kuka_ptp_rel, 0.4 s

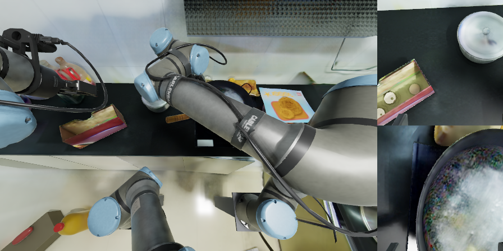R joints -40 -108 -81 -91 68 45, 552 -14 257, 19 -38 -91, 7 -92 40, 88. L joints -45 -53 -110 -85 73 41, 370 364 436, 48 3 -88, 0 -100 -3, 88. Camera 79 7 773, 46 1 -89, 1 -100 0

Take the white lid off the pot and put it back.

R: PTP_REL {A1 -1.00, A2 -17.06, A3 20.83, A4 1.05, A5 10.99, A6 5.75}
